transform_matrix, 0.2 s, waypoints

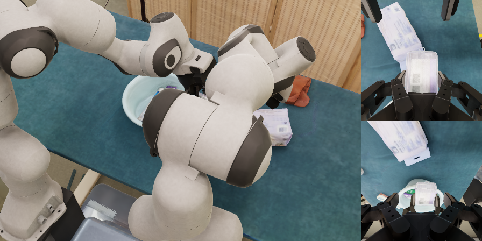R 462 -193 238, 0 50 -87, -100 0 0, 85. L 451 -109 181, -2 -42 -91, -100 5 0, 57. Camera -314 -382 1256, 51 24 -82, 42 -91 0
right matrix: -0.005 -1.000 0.000 0.462 -0.867 0.004 0.499 -0.193 -0.499 0.002 -0.867 0.238; gripper: 0.085
left matrix: -0.050 -0.998 -0.022 0.451 -0.905 0.055 -0.422 -0.109 0.423 -0.001 -0.906 0.181; gripper: 0.057

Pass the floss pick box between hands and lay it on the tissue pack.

right matrix: -0.003 -1.000 -0.001 0.462 -0.866 0.002 0.499 -0.193 -0.499 0.002 -0.866 0.238
left matrix: 0.006 -1.000 0.002 0.463 -0.907 -0.006 -0.421 -0.115 0.421 0.001 -0.907 0.176; gripper: 0.017
